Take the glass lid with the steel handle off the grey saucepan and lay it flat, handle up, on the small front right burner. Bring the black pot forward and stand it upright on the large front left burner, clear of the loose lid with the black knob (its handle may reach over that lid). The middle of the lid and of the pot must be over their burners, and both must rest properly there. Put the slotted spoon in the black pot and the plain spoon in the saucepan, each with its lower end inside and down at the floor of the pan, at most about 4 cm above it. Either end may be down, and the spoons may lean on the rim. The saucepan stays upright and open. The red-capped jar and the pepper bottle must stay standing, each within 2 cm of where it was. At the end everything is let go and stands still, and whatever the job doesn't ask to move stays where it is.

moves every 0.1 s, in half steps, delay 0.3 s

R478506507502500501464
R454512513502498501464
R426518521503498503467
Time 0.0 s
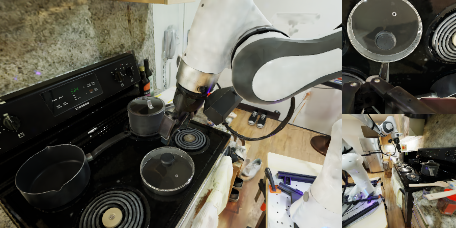C535 R500589349475596509443493418087e632509324

R404520529506498502477
R393522532507498504488
R388522535507500504500
R386522534507500504500
R386518534506500502500
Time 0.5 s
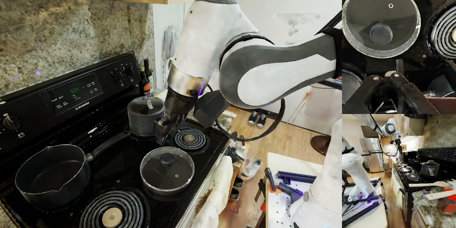C535 R491592351474596510444494417052e625508327

R386518534505500504500
R383516534506500505500
R386518534506500505500
R385518533506500505500
R385518533506500505500
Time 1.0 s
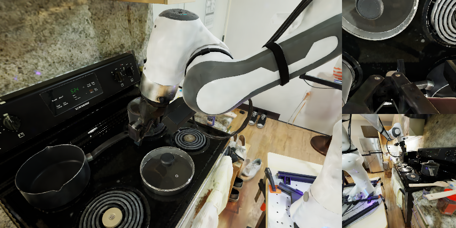C535 R473597356472595514445496416053e607509334

R385518533505500507500
R383518534505500507500
R382518533505500507500
R383518532506500505500
R382518530506498505500
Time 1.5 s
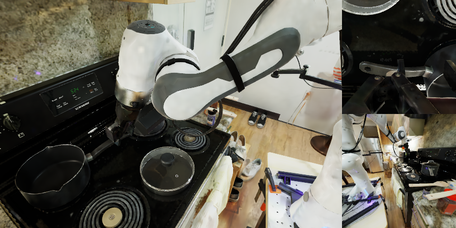C535 R456602362470594516446498416053e591514341

R383520529506498505500
R390518530505500504500
R414512526
R425510526506502502500
R438506523506502500500
